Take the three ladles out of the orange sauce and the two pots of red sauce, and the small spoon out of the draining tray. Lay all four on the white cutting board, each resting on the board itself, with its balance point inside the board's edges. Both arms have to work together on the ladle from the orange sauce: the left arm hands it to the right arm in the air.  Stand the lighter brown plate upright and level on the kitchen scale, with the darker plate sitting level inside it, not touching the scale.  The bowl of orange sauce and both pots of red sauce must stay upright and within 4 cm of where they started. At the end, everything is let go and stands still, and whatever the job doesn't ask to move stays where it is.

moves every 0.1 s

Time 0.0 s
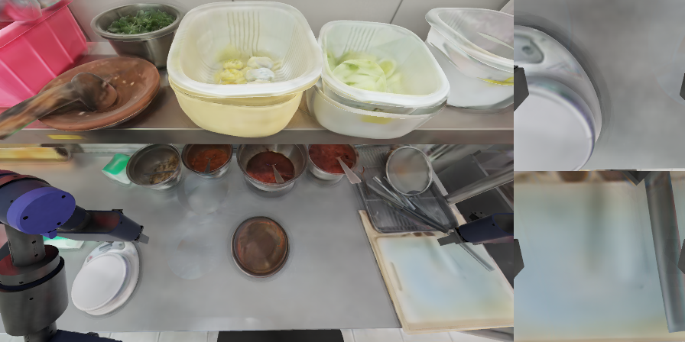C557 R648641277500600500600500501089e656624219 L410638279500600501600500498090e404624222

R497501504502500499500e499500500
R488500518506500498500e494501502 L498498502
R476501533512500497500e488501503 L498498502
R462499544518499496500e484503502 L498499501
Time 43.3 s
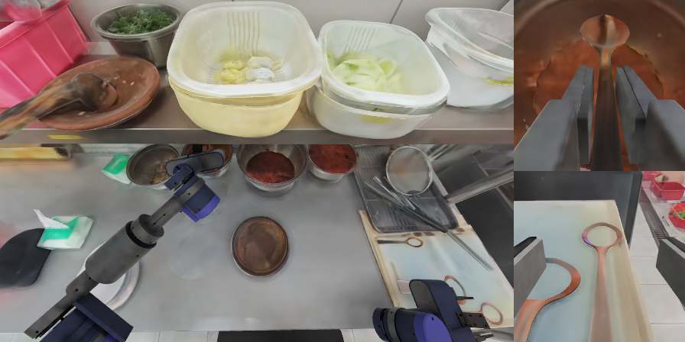C557 R643648234594533501501501400064e626634170 L454635354492569572598492519013e406614237

L500489497505500501490
L500489497505500501490
L501489497505500501490
L501489497505500501490
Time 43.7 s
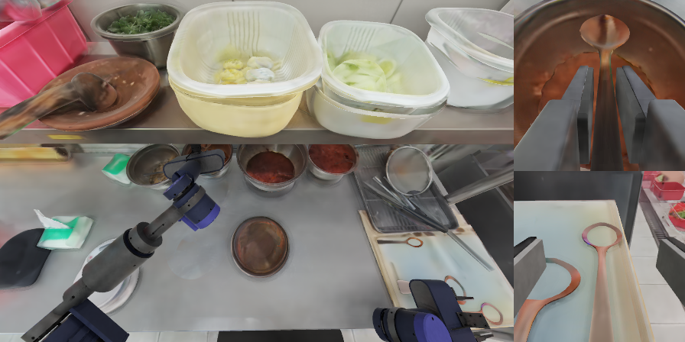C557 R643648234594533501501501400064e626634170 L455630353491563577598492518013e405615235

L500488497506500501490
L500489497506500501490
L500489497505500501490
L500489497505500501490
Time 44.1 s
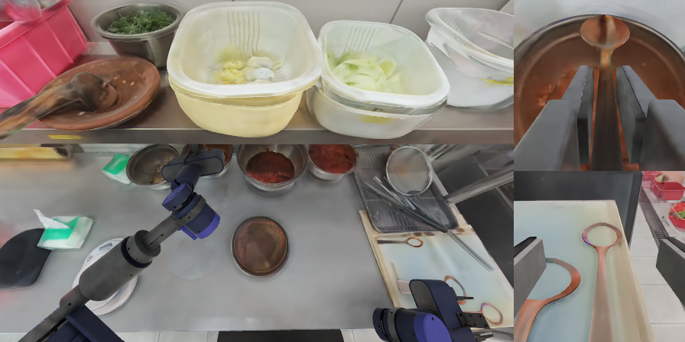C557 R643648234594533501501501400064e626634170 L455625352490556582598492518013e404616233

L500489497505500501490
L501489497505500501490
L501488497505500501490
L500489497505500501490
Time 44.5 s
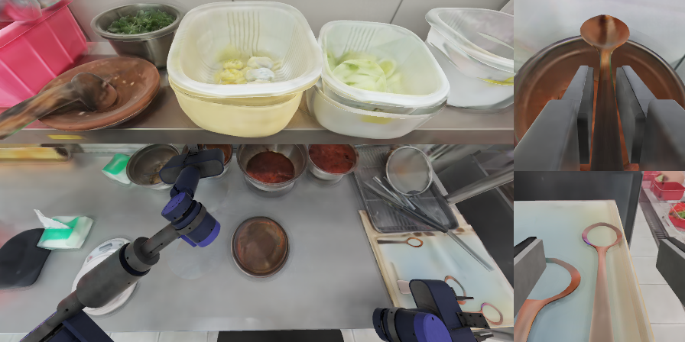C557 R643648234594533501501501400064e626634170 L455620351489549586598492517013e403617232

L500494498503500500490
hold
hold
hold
R496501505499499502500e497500504
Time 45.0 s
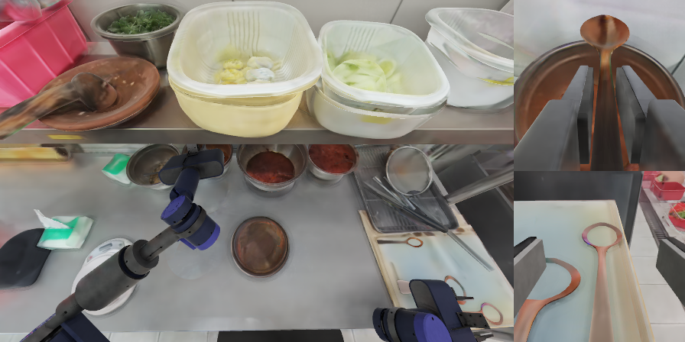C557 R643648234594533501501501400064e626634170 L455619350489548587598492517013e402617231

R484501519496498507500e488499518
R468499537492495514500e475497536
R453494553490491519500e465493550
R438485566489486523500e457486560
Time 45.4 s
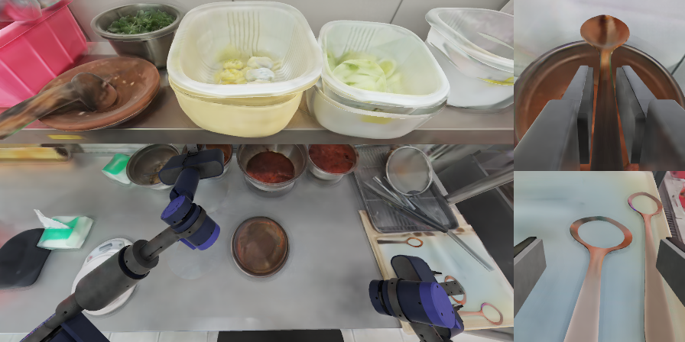C557 R631647248587550504510490401064e617633183 L455619350489548587598492517013e402617231

R426473572489481526500e452477565
R416459574490475527500e450467567
R413446568492471525500e451460562
R414437559495468522500e455455554
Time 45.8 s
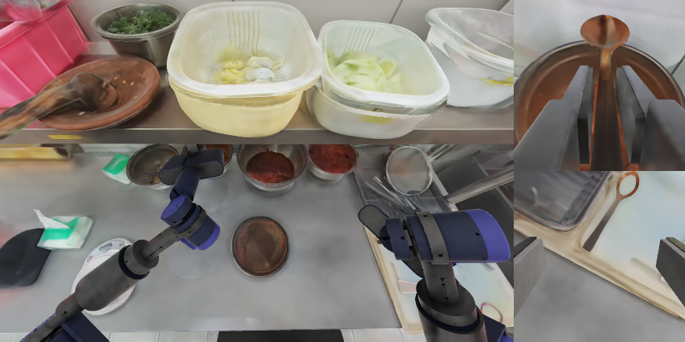C557 R592629282552582521556486418064e594618213 L455619350489548587598492517013e402617231

R420431548499468519500e461454545
R432435534501472515500e468457535
R449446522502478510500e476466524
R470467511502487506500e486479513
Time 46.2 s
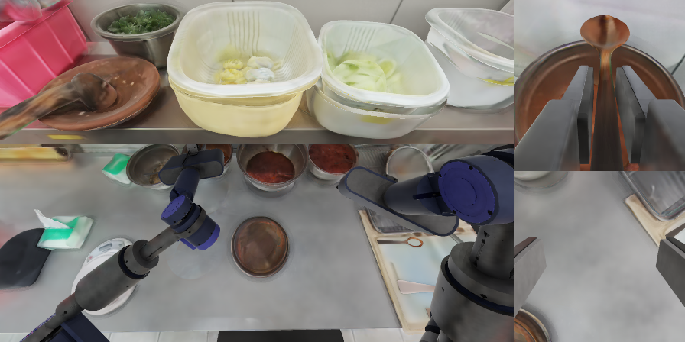C557 R566605295525590536584499445064e582603227 L455619350489548587598492517013e402617231

R489487504501496502500e495492505
R498497501
hold
hold
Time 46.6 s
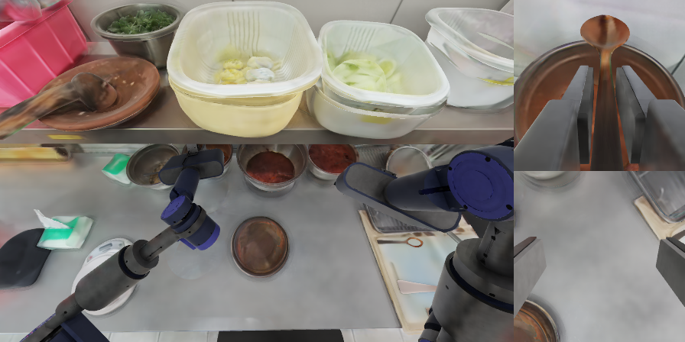C557 R565603295523590537585500447064e581601228 L455619350489548587598492517013e403617231

hold
L516502494500503501490e504501499
L559505477500511502490e519505498
L609506451499520503490e538509495
L643503424499527503490e552510492
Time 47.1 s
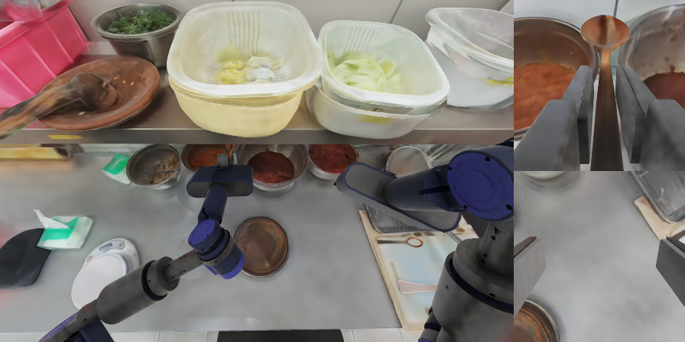C557 R565603295523590537585500447064e581601228 L488621335506548588600495496013e412619229

L588501450500517501490e533506494
L590494438501518501490e536505492
L624484402503526502490e553504487
L582487432502517500490e536502490
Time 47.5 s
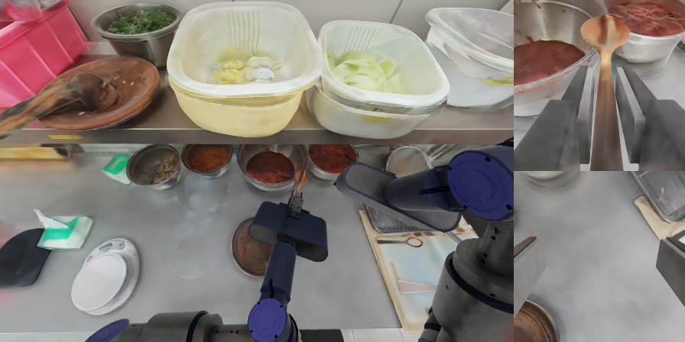C557 R565603295523590537585500447064e581601228 L532617303533546582593497464013e431621225

L564485437502515499490e531501490
L572479421503518499490e535500487
L554482437502514499490e528499490
L519493477501505500490e511499496
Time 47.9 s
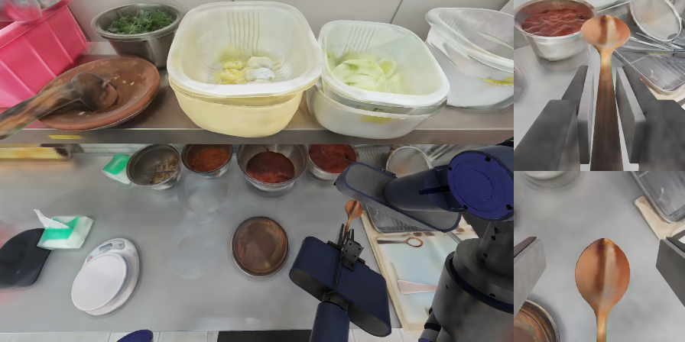C557 R565603295523590537585500447064e581601228 L554610279549543576585498447013e442621221

L503498496
hold
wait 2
L501495503
L501490505
